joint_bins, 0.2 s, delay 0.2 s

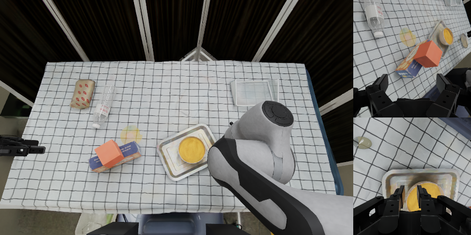R joints 28 -15 -20 -159 9 142 109, 354 -163 149, -8 18 -98, -45 87 19, 21. L joints 12 -9 33 -139 -31 105 32, 345 420 243, 14 -65 -75, -36 -73 58, 78. Camera 219 -12 833, 37 0 -93, 2 -100 1

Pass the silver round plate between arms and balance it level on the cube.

121 129 118 128 126 127 114 64 128 128 128 128 128 128 128 233
